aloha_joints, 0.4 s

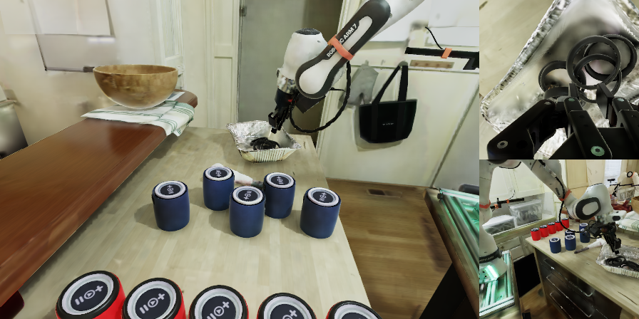R joints -17 29 -4 -113 -15 159 5, 643 -250 114, 23 -22 -95, 24 96 -16, 22. Camera 372 624 440, 38 -80 -45, -89 -45 4
[-0.297, 0.505, -0.067, -1.970, -0.263, 2.775, 0.092, 0.26]

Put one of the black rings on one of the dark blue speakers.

[-0.338, 0.581, -0.073, -1.998, -0.325, 2.961, -0.029, 0.26]
